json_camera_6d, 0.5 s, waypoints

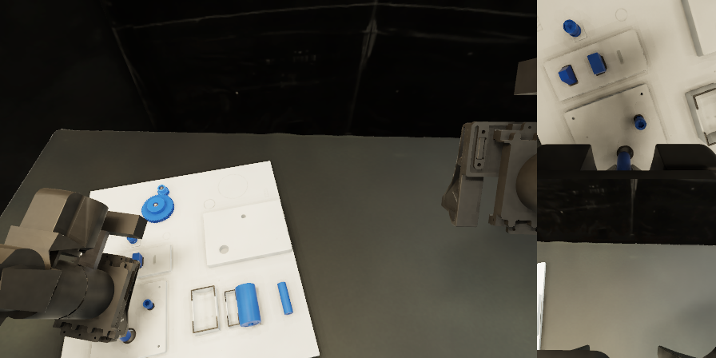R 249 29 369, 6 -18 98, 100 1 -6, 73. L -218 217 450, 6 41 91, 99 11 -12, 14. Camera 539, -3 -60 -80
{"right": {"position": [0.249, 0.029, 0.369], "rotation": [0.003, -0.983, -0.185, 0.998, 0.014, -0.056], "gripper": 0.073}, "left": {"position": [-0.218, 0.217, 0.450], "rotation": [0.152, -0.907, 0.393, 0.986, 0.113, -0.120], "gripper": 0.014}}

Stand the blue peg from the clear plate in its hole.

{"right": {"position": [0.249, 0.030, 0.369], "rotation": [0.004, -0.983, -0.183, 0.998, 0.014, -0.055], "gripper": 0.073}, "left": {"position": [-0.218, 0.214, 0.452], "rotation": [0.161, -0.908, 0.386, 0.985, 0.121, -0.125], "gripper": 0.000}}
